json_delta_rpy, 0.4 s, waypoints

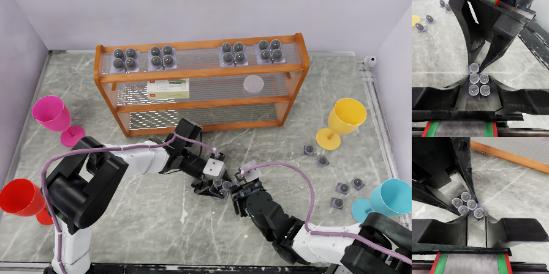R 244 -84 26, 77 43 -47, 48 -88 0, 31. L 248 -50 28, -37 -86 -35, -92 38 2, 50. Camera -4 -7 852, 44 1 -90, 2 -100 -1

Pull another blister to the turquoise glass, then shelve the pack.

{"right": {"position": {"x": 0.9, "y": -1.2, "z": -1.1}, "rotation": {"roll": -0.3, "pitch": 0.2, "yaw": 0.2}, "grip": 0.15}, "left": {"position": {"x": -2.0, "y": -1.8, "z": 0.5}, "rotation": {"roll": 0.1, "pitch": 0.1, "yaw": -0.5}, "grip": 0.51}}
